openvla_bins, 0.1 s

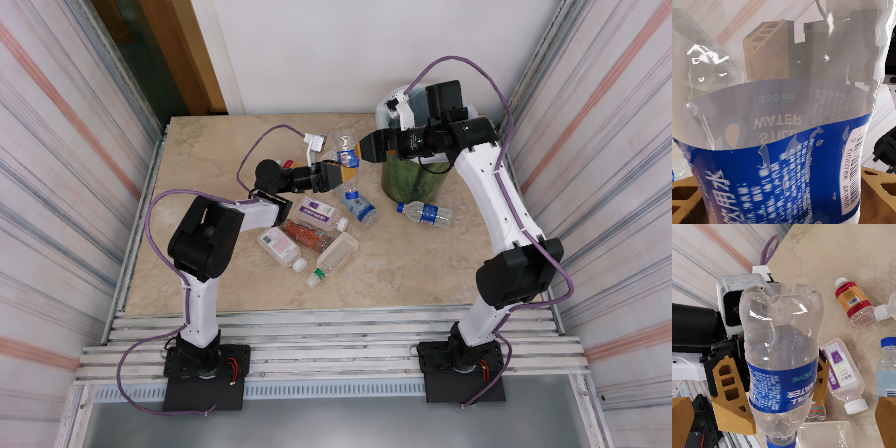R 77 -164 820, -80 1 60, 58 -23 78, 92. L 38 -119 863, 98 -11 -17, -15 22 -96, 55. Camera 969, 0 -49 -87

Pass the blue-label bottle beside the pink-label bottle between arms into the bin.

119 128 135 128 128 128 255 128 128 128 128 128 128 39
